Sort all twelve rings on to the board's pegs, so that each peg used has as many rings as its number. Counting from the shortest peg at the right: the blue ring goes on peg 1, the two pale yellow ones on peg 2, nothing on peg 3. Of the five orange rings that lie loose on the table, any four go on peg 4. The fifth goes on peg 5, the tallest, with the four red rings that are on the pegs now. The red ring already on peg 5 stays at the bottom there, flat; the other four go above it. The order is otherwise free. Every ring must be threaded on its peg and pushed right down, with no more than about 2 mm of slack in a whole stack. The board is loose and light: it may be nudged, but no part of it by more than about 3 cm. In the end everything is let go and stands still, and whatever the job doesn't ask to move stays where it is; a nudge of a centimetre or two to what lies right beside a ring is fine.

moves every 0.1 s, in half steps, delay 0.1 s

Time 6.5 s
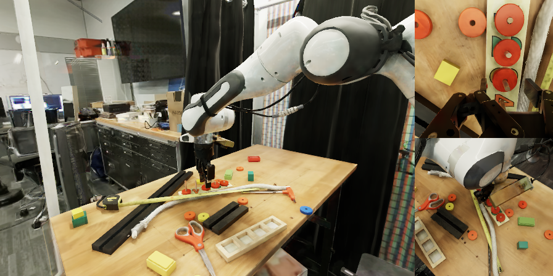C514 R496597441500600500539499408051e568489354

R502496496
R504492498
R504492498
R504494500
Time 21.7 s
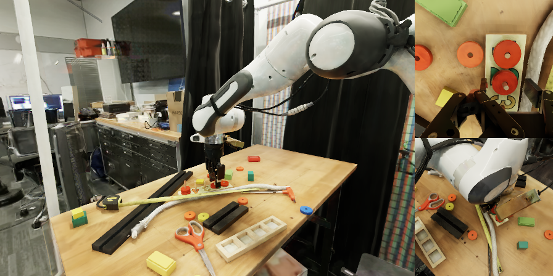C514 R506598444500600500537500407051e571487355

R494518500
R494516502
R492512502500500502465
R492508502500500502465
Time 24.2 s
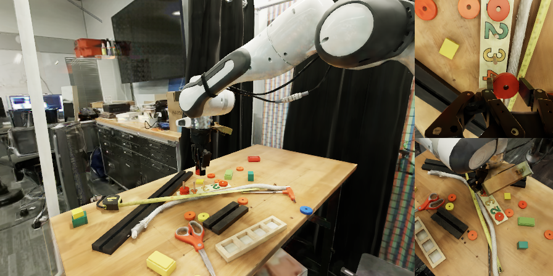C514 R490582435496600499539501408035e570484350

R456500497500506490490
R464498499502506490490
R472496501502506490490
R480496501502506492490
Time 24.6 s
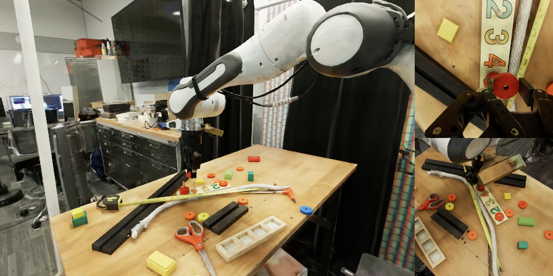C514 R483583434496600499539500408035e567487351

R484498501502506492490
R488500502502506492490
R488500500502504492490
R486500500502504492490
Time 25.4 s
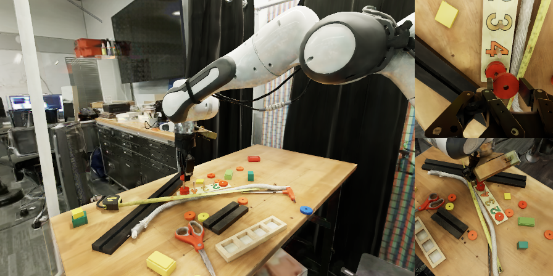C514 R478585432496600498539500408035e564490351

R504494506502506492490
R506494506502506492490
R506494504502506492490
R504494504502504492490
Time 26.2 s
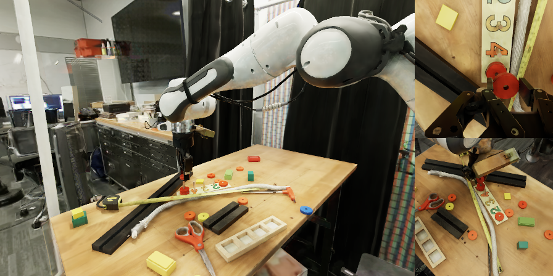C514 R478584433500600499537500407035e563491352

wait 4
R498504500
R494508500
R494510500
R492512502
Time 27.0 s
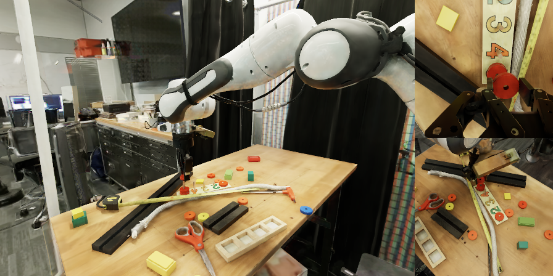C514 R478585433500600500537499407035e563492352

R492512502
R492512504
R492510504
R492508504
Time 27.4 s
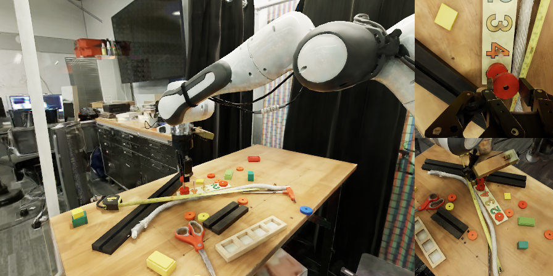C514 R478586433501600499537499407035e562493352

R492506504
R492504502
R494504502
R494502502
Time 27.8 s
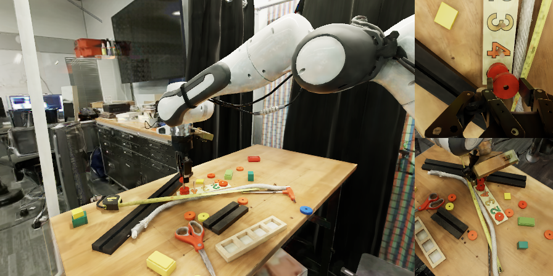C514 R477587433501600499537499407035e562493352

R494502504
R494502504
R496502504
R496502502
R496502502
R496502502
R496500502
hold
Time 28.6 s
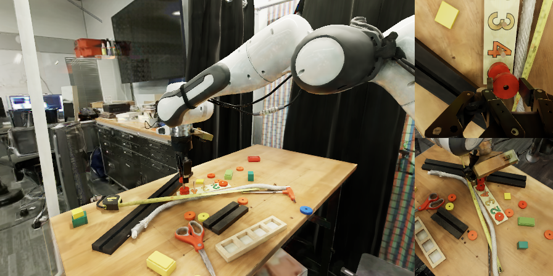C514 R477587433501600500537499407035e561493352

R498502500
R498504500
R498506500
R498506500
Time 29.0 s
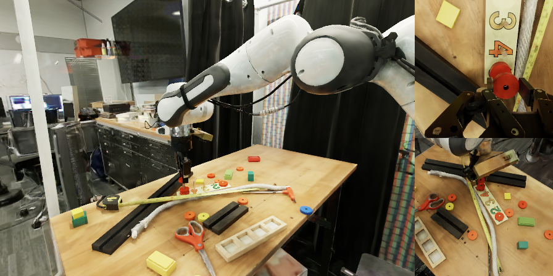C514 R477587433500600500537500407035e561494352

R498506500
R496506500
R496506500
R498506500
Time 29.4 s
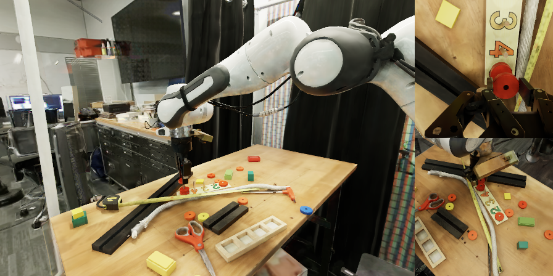C514 R476588433500600500537500407035e561494353

R498510498
R498514498
R498512498
R502514496
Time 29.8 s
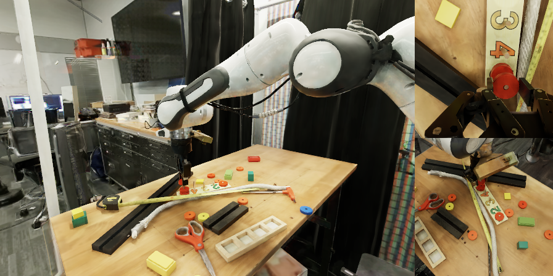C514 R476590434500600500537500407035e561495353

R504516496
R504514494
R508516492
R510518492
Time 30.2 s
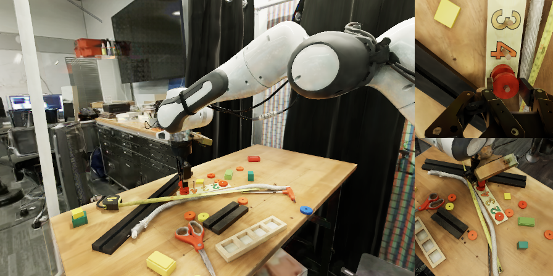C514 R476592434500600500537500407035e560495353

R510516490
R510518490
R510518492
R510516492
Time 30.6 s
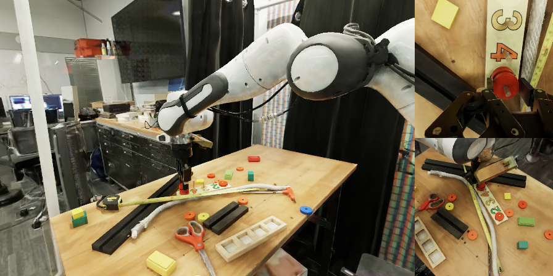C514 R476594434500600500537500407035e560496353

R510512492
R510508492
R510508492
R510508492
R510508492
R510508492
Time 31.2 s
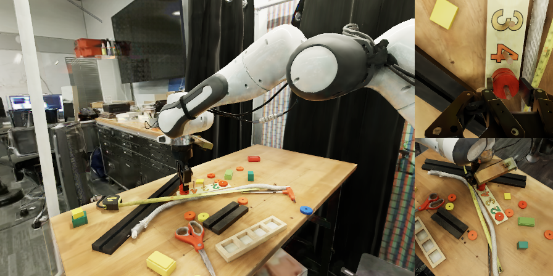C514 R476595434500600501537500407035e560496354

R500500500500500500490
hold
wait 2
R500500500500500500516
R500498500500500500516
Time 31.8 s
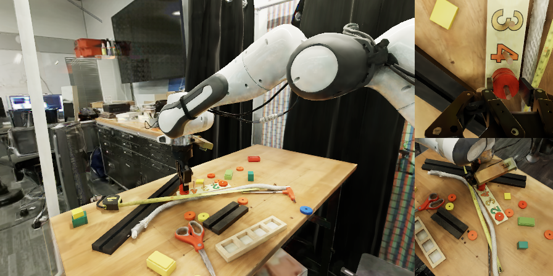C514 R477595434500600501537500407035e560496353

R500498500500500500516
R500498500500500500508
R500482500
R500466500
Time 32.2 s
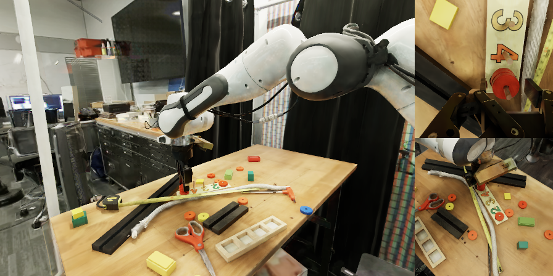C514 R477595434500600501537500407051e560496353

R502446502
R506428500
R538430507
R568438514
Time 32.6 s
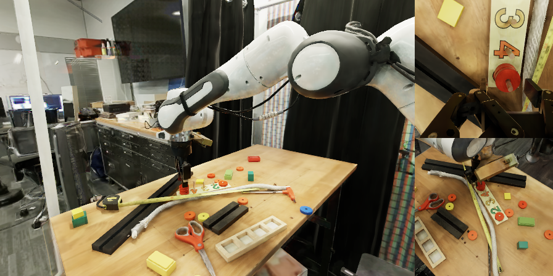C514 R476589435498600502537502407051e562494353

R593456521
R609472522494498496500
R613482518494496496500
R586488505494496498500
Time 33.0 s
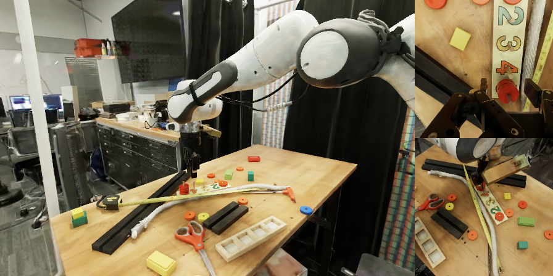C514 R490585442500600502534502406051e567489353

R580488501496494498500
R580490503496494500500
R582490507498494500500
R588498513
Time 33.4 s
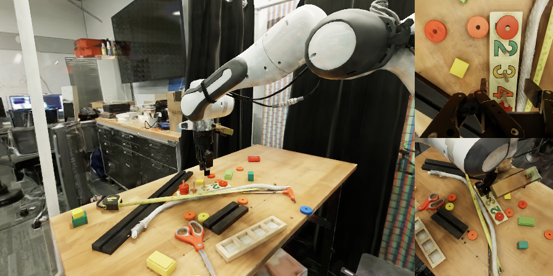C514 R499585445501600500534500406051e570487354

R588506513
R566506504
R550516498498496504500
R536520493498494504500
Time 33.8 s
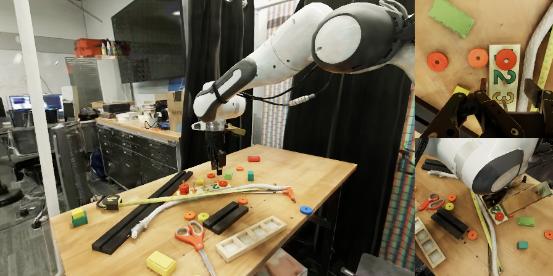C514 R510588448502600501533500406051e574485354

R528522491498494504500
R520522491498494504500
R512518490498494504500
R506514492498496504500
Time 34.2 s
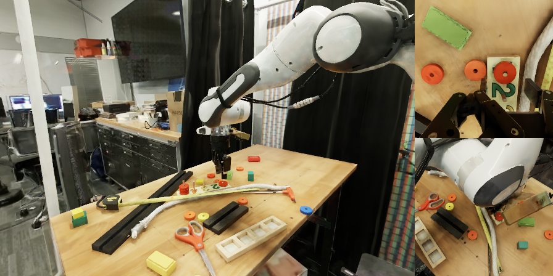C514 R513592448501600500534500406051e575484355

R504514494
R502514496
R502516496
R502518498498494502500
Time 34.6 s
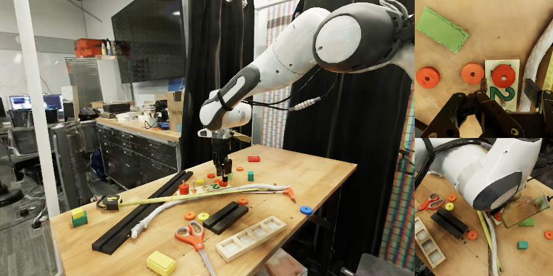C514 R514595448501600500533500406051e575485355

R502514498498494502500
R500508500500494502500
R500504500500494504500
R500500498500494504500
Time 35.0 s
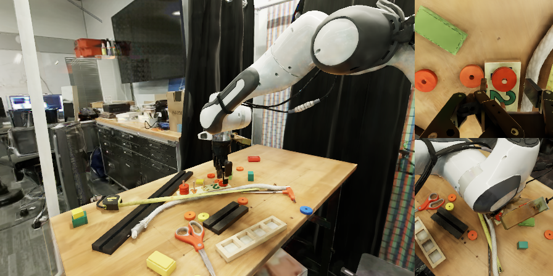C514 R514597448501600500534500406051e574485355

hold
R500498496
R502496498
R502496498
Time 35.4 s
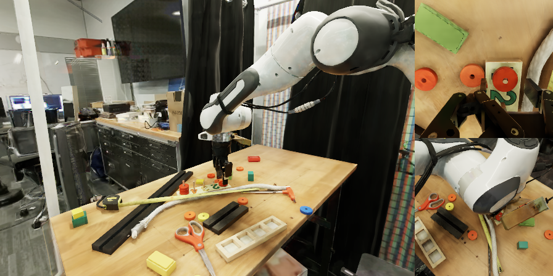C514 R513597448500600500535500407051e574485355

R502496498
R502496496
R502496496
R502496496
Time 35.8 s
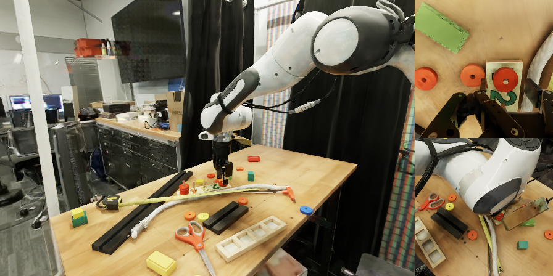C514 R514597448500600500536500407051e574485355

R500496498
hold
hold
hold
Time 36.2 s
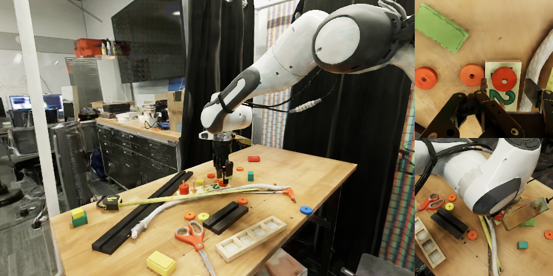C514 R514596448500600500536500407051e575485355

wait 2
R500506498
R498510498
R498516500
R498520500
R496522502
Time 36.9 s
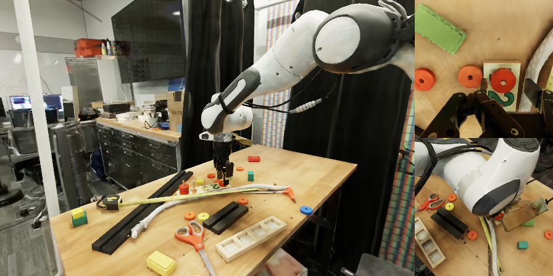C514 R514598447500600500536500407051e575485355

R496524502
R494522504
R492520506
R492516506500500498465
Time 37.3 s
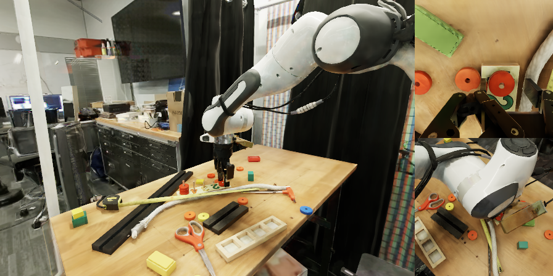C514 R515599447500600500536500407051e575485355

R492514508500500498465
R490512508500500498468
R490510508500500500478
R492508508500500500481
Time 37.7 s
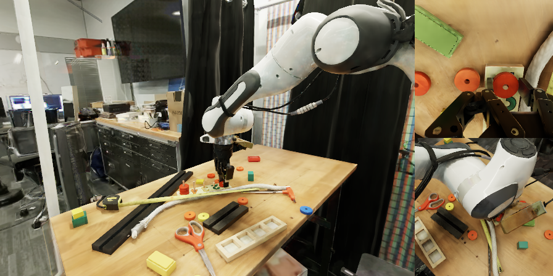C514 R515600447500600500536500407035e575485355

R492508508500500498481
R496500502500500498481
R500494496
R502480494
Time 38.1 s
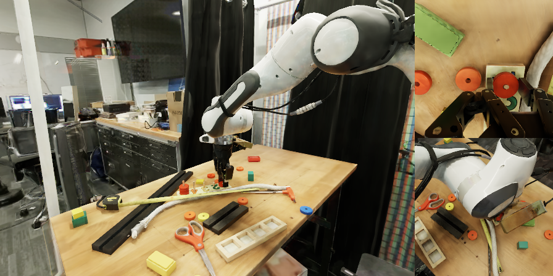C514 R514600447500600500536500407035e575485355

R504468492
R504442492
R506418492
R502408488
R496408486
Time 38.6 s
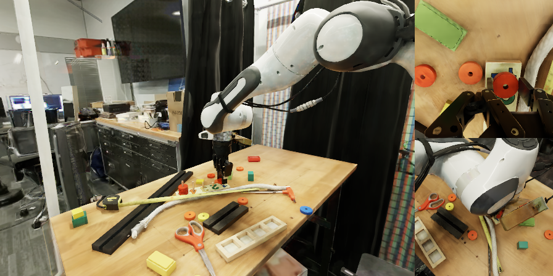C514 R513593447499600501536501407035e575483354

R479424479
R463440473498502496490
R443460468498504494490
R429474464498504494490
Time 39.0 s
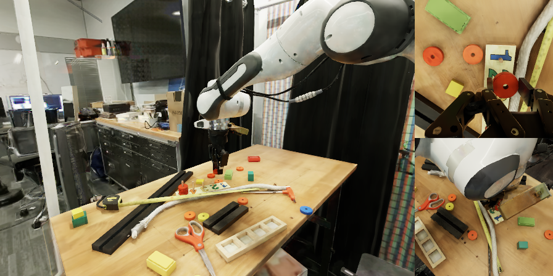C514 R505583443498600500538501407035e575482351

R437482470498506494490
R433490476498506494490
R431494480498506494490
R427496482498506492490
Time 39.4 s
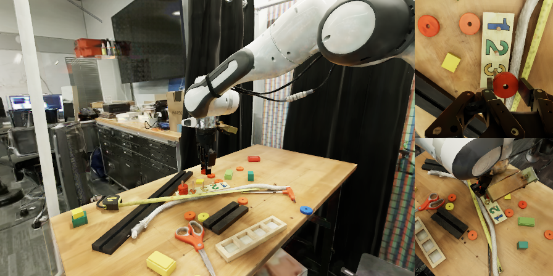C514 R495582438497600500538501407035e571483350

R448496488498504492490
R454498493500504492490
R462498495500506492490
R464496495500506494490
